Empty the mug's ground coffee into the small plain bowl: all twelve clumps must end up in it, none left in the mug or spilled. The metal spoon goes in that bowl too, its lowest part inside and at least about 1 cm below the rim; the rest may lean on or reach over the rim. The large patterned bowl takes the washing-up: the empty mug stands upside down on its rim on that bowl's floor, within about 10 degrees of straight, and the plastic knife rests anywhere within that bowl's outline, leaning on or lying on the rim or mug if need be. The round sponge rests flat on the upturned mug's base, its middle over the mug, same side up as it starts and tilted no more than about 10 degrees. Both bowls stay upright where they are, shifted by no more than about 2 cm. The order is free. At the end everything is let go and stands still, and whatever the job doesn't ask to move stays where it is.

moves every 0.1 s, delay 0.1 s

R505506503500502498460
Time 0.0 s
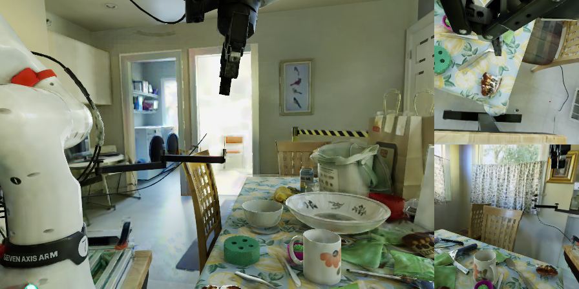C505 R506488373483596477489521597083e400421366

R509513506500503496460
R520527513500507491460
R527539519500510488470
R535552525500514484480
R540561529501516482490
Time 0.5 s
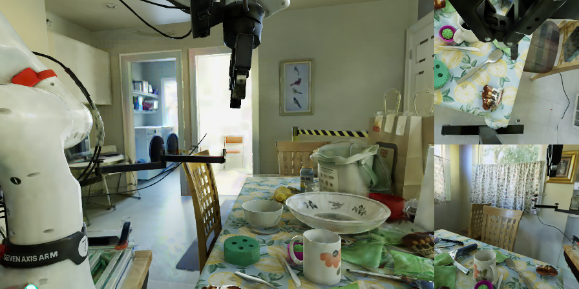C505 R512495377490597478496522597046e401421367

R543566531501518480500
R544567530501519479500
R545567528501519479500
R546566526500519479500
R548565525500518479500
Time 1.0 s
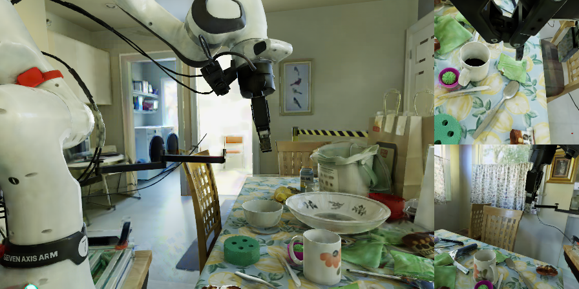C505 R528520389511597479523518596040e411419371

R549566527500518479500
R548564527501517481500
R536549522502513486500
R536545523503512488500
R532530519503510490500
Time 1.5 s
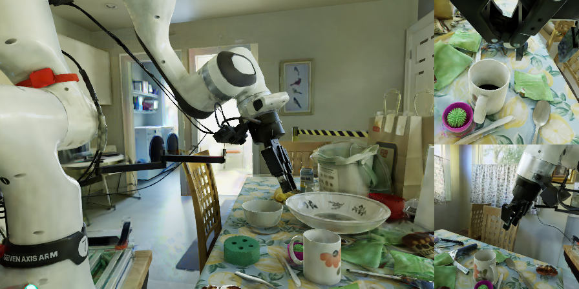C505 R541541397529592473543513589040e431418375

R536533522503510488500
R539538524503511487500
R535537521503511488500
R531534518502510491500
R523521513501507494500
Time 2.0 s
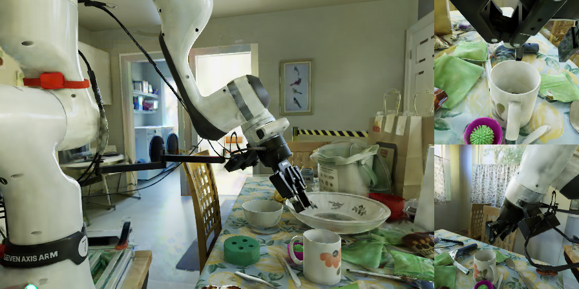C505 R552555404540586470556502583040e454422371

R517510508500504496500
R512502503499502497500
R509497500
R507496498
R506496498
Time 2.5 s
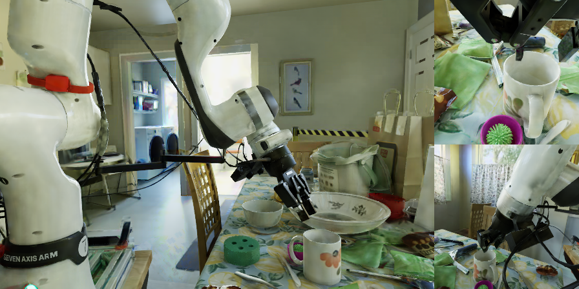C505 R555560407541586470559499581040e463426370

R504497499
R503499499
hold
hold
hold
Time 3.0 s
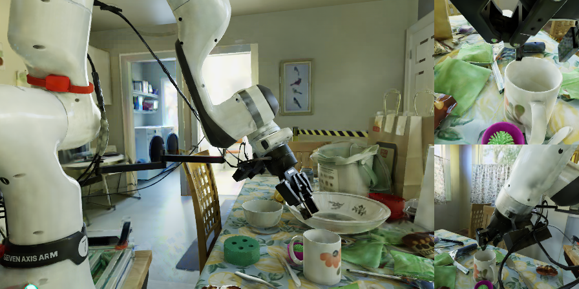C505 R556559406543585468560500580040e463426370

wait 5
R495505503500499500492
R490511506500499499492
R481522512499498498494
R472531515498497497500
R472537513498497498500
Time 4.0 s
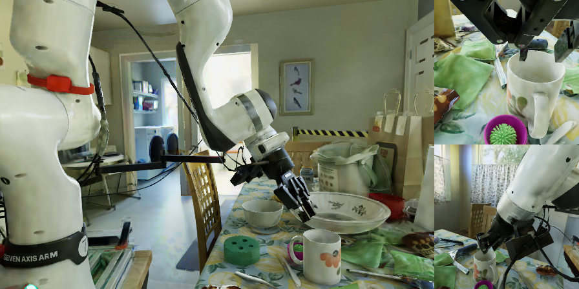C505 R555562409545584469558499581032e465427371

R476540509498497499500
R486540503
R493540499
R500533496
R506525496
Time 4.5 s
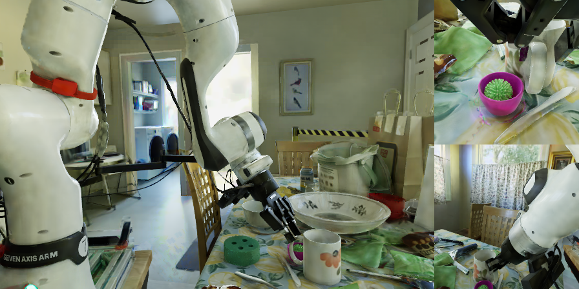C505 R548576411548582468555500583032e473432373

R509516496
R510510496
R507505498
R503503500
hold
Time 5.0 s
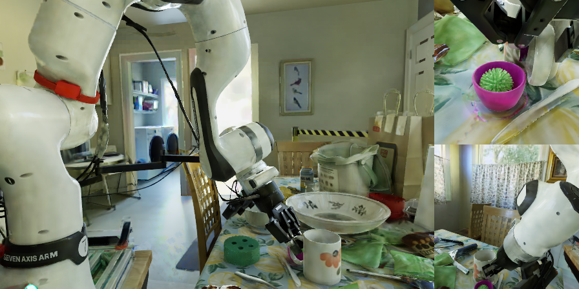C505 R551582409547582468556500583032e478436372

hold
hold
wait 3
R499500500500500500468
R499500500500500500468
R499500500500500500471
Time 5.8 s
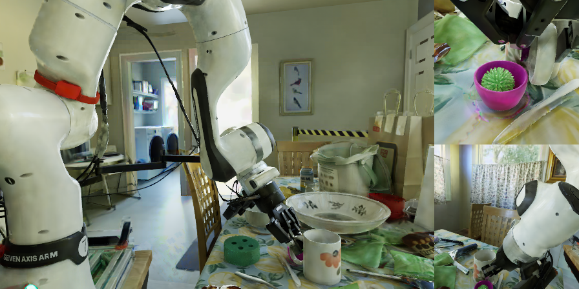C505 R551582410547582468556500583025e479436372

R499500499500500500481
R499500499500500500483
R499500499500500500483
R499500499500500500483
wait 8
R499489499
R499479499
R499458499
R500438500
R500423505501500500490
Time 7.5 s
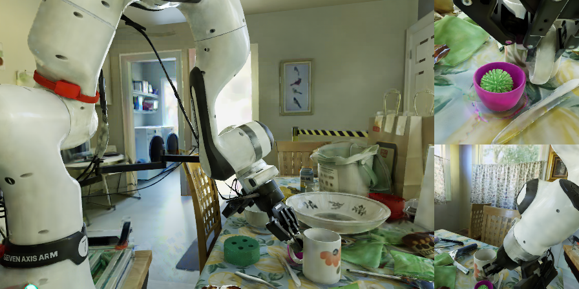C505 R550580410546583468556500583018e476435372

R499416509502500500490
R495424518504501502490
R491434526506503504490
R488450542510505508490
R486462556514506511490
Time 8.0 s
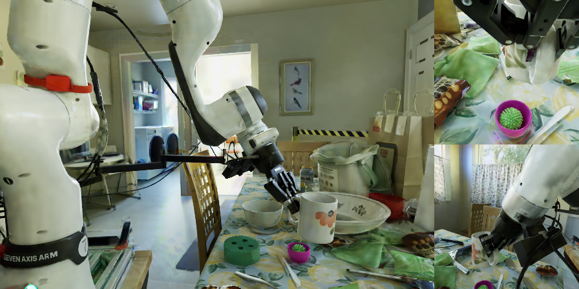C505 R549557417542586471560498580018e460425374

R487472573518508514490
R489478584520510516490
R489481592521511518490
R488485597522511520490
R487488600522511521490
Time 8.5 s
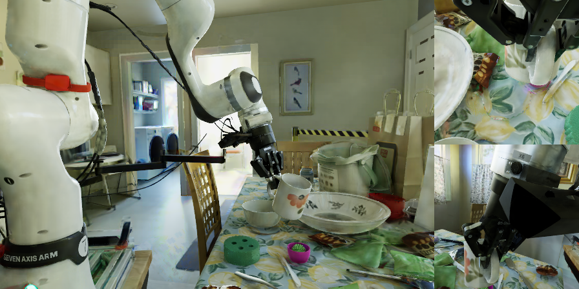C505 R542549442524596488571491570018e458424377

R488488600523511522490
R488488601523512522490
R488487602524513522490
R487486602524513522490
R486484603524514523490
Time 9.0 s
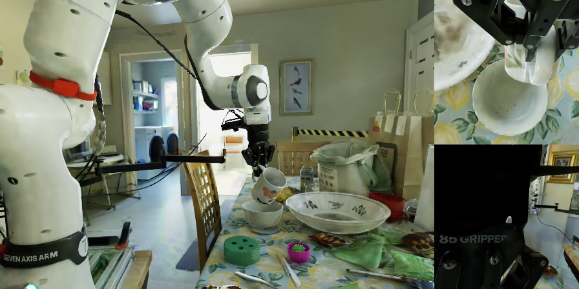C505 R535547473504599511582491557018e470431380

R489484593523513521490
R493484583523511519490
R499486562524509517490
R504487544525507516490
R510489523528505516490
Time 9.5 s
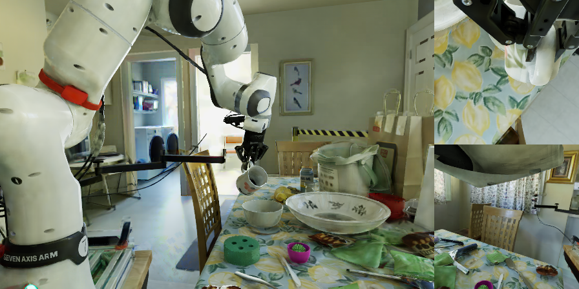C505 R528547503483591537590499543018e483443383

R514490508531503515490
R517491497533502515490
R516492492533502514490
R515491492533502513490
R514488494533502513490
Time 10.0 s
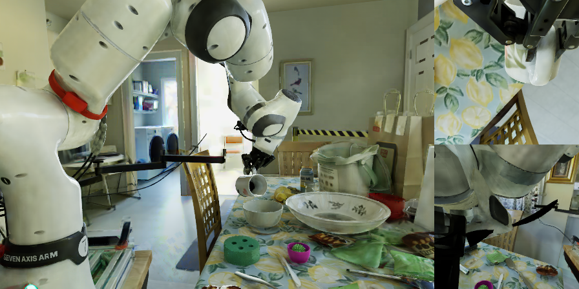C505 R531551501469572562591503542018e495455370

R514486496532503512490
R515483497531503511490
R516481498529504510490
R517479498527504509490
R517479497525503509490
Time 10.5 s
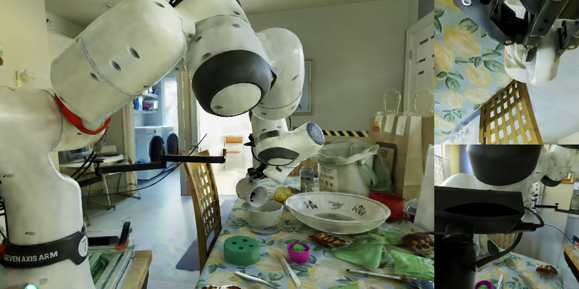C505 R532556496461547579590503542018e503475353

R516479495524503509490
R517479494523502509490
R518480493523502509490
R518480492522502508490
R518480492522502508490
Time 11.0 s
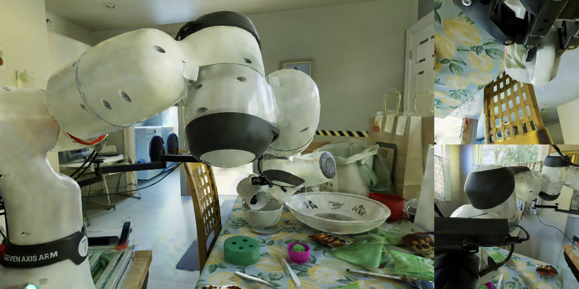C505 R534557492459527587591502542018e504491343

R519480491522502508490
R519480491522502508490e498530492
R520480490522502508490e498524496
R520481489521502508490
R519480492516502505490
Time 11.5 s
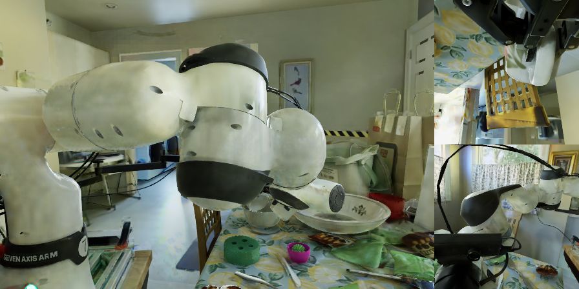C505 R535559489458509590591503542018e504502340

R519478495512502503490e499507500
R518476497509503502490e500501500
R517476497508502501490
R516476497507502501490
R516477497506502501490
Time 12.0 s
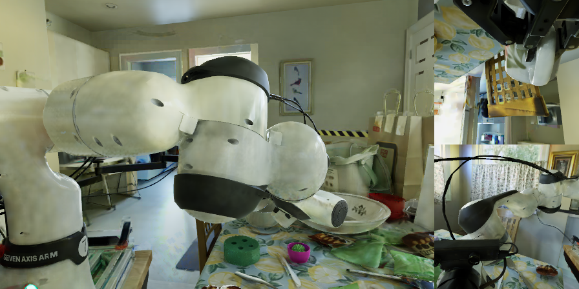C505 R536559488458499591591502542018e503506340

R514480498505502501490
R510485498503501500490
R504492498
R500497498
R498501499
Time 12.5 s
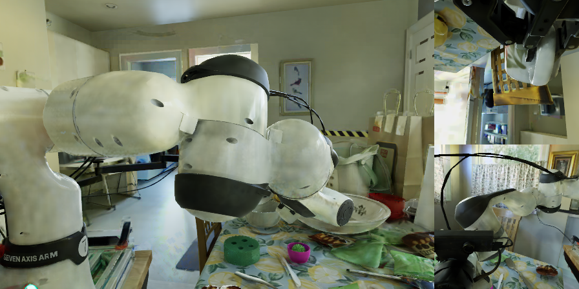C505 R540553488460494591591501540018e503505340

R498501499
R498501499
R498501499
R498501499
R498502499
R498502499
R498502499
R499502499
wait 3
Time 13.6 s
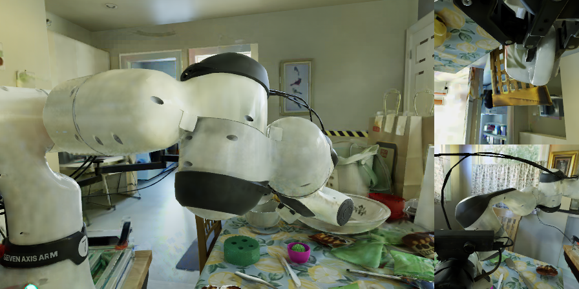C505 R540554487459495591591501541018e503503339

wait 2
R501493497497500499490
R502486495494500498490
R505475487489501496490
R508465480484501494490e493430489
R510467470481503493490e487422485
R511473463479503493490
R511487451480505494490
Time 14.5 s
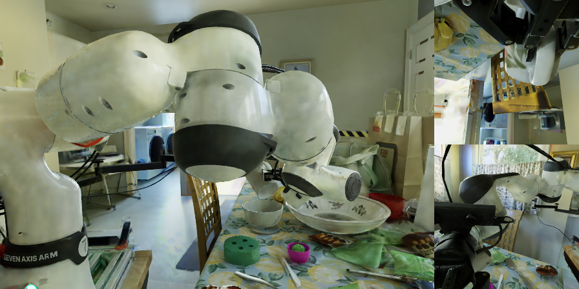C505 R542544481460507591591500540018e501490335

R512498443482507495490
R515506432483509495490
R517512424484509496490
R519514420483510496490
R519513419483509495490e465452485
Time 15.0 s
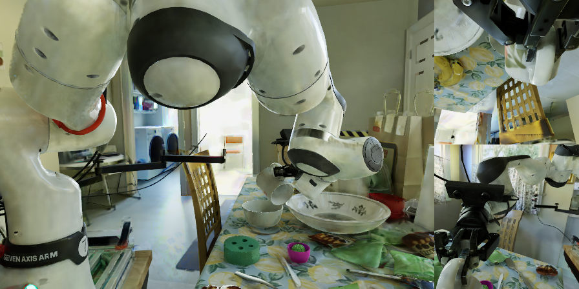C505 R548544457468527591595502533018e492470326

R518512420482508495490e465452492
R518511421482507494490
R516508424483506494490
R515507426484505495490
R513512434486503495490
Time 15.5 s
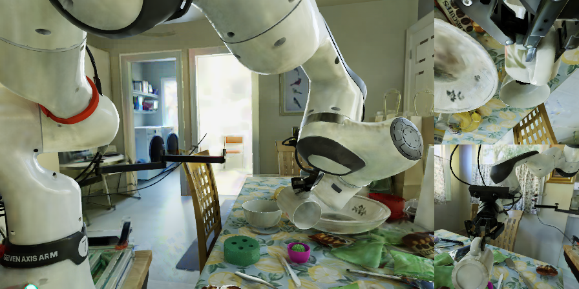C505 R556549426482545587598503519018e480456320

R512518442488502496490e488483504
R510528454491500496490e499498501
R509536463494498497490
R509539472497497497490
R512541479498497497490
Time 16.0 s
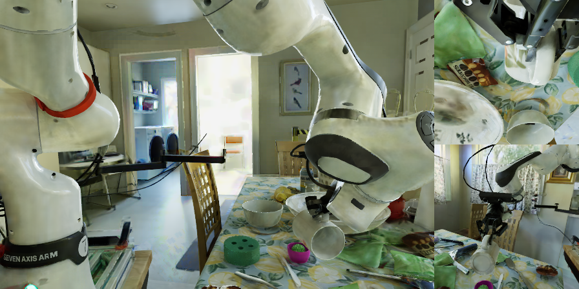C505 R559559403488556582599503512018e475451319

R514534489500497497490
R514528497501497497490
R514523504502497497490
R514520507501497497490
R513515508501497497490e514520499
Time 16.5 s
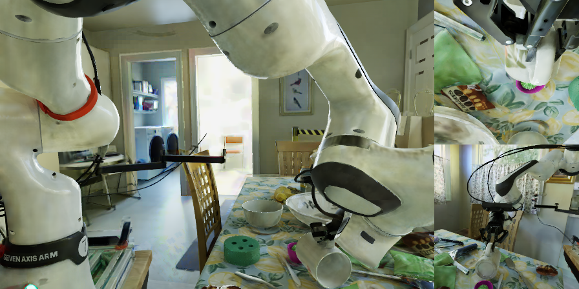C505 R559569397488557581599504512018e477456318

R513511507500497497490
R513508507500497497490
R512506507500498497490
R511505506500498497490
R510505506501498497490
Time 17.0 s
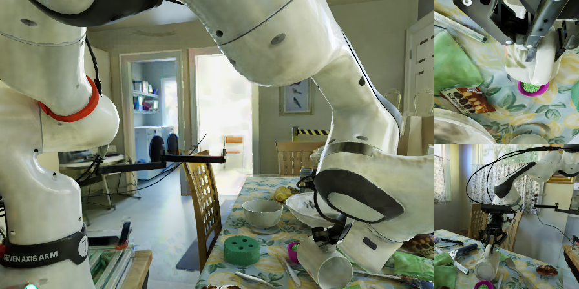C505 R560571398487557581599503513018e479458318

R509506505500498497490
R507505504
R505504503
R503503501
R502502499
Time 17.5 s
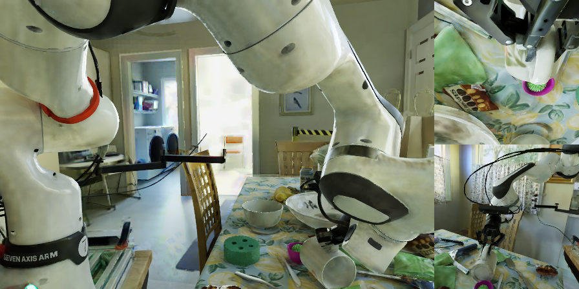C505 R562572399487557581599501515018e481460318

R500502499
R500502499
R500502499
R500502499
R500502499
R500502499
R500502499
R500502499
R500502499
R500500499497501500514
R500498498493501499512
R499497498488501499512
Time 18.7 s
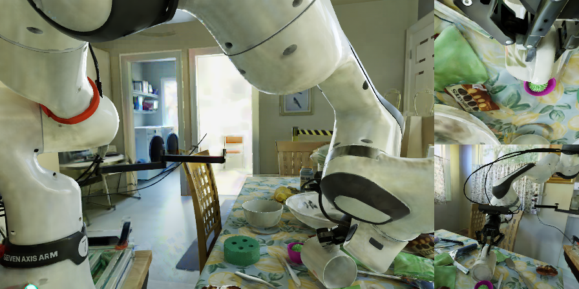C505 R563572399488558581599500515022e481460318

R495495499483500499500
R491495498477499499500
R489496497472499499500
R486496496469499499500
R485495493467500499500
